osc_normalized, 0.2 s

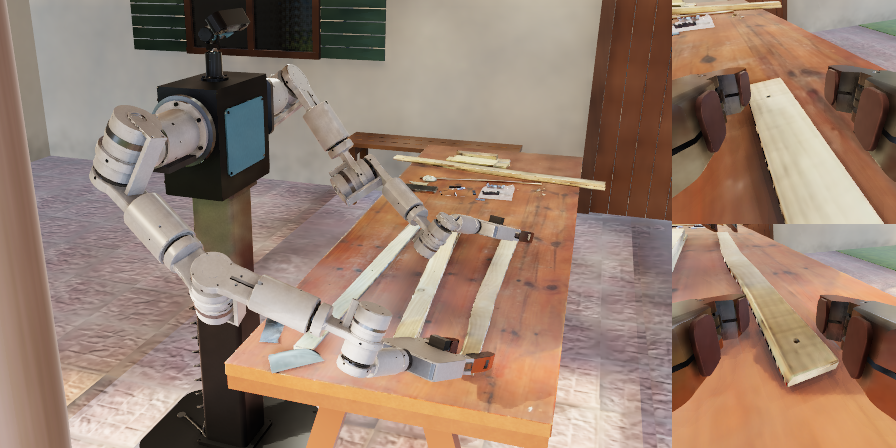R 732 -167 22, 36 87 -34, 92 -40 -3, 84. L 737 645 32, 35 87 -34, 92 -38 -3, 92. Camera 945 -1676 888, -32 88 -34, 94 34 0

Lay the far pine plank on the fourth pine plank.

[0.000, 0.000, 0.000, 0.000, 0.000, 0.000, -0.65, -0.002, 0.003, -0.010, 0.000, 0.000, 0.000, -0.79]
